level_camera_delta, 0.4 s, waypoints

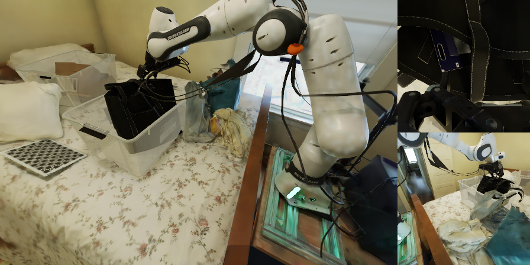R -249 344 863, -35 90 26, -55 3 -83, 88. Camera 669, 4 62 78, 100 -6 0

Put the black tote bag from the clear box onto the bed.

R487491508500501505500
